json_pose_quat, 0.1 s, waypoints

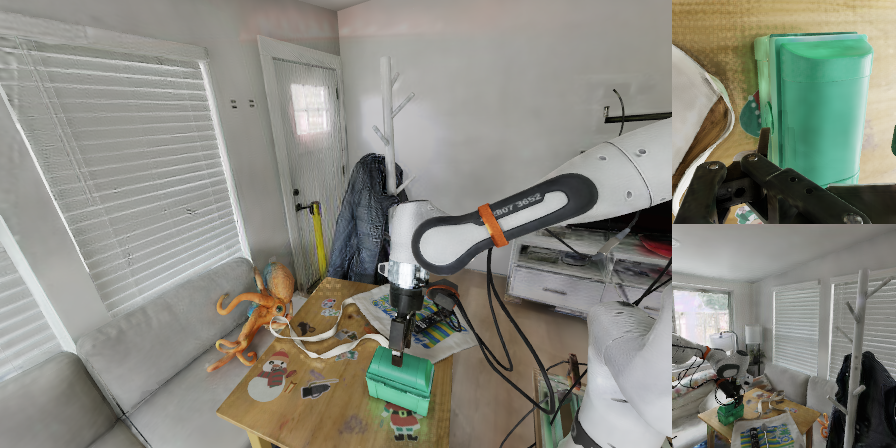R 396 134 103, -3 34 -94, -9 93 34, 87. Camera 242 572 604, 52 -78 -35, -85 -53 -9
{"arm": {"position": [0.396, 0.134, 0.103], "rotation": [0.008, 0.049, -0.984, -0.174], "gripper": 0.087}}

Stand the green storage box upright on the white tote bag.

{"arm": {"position": [0.395, 0.135, 0.099], "rotation": [0.005, 0.049, -0.993, -0.104]}}
